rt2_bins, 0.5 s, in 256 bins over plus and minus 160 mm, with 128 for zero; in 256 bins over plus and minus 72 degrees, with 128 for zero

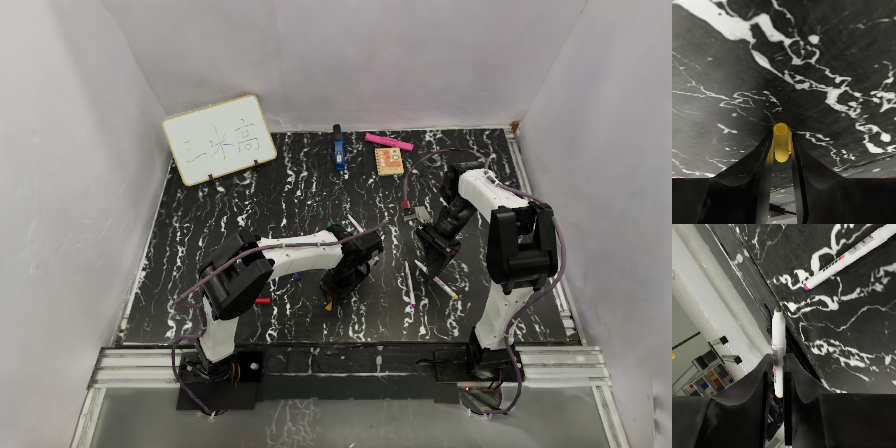R 198 -201 107, -47 52 -71, 47 -53 -70, 9. L 160 34 13, -1 0 -100, -67 -75 1, 13. Camera -170 0 954, 51 3 -86, 0 -100 -3

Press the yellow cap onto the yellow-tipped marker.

0 128 135 128 128 128 128 255 149 147 171 131 110 96 255
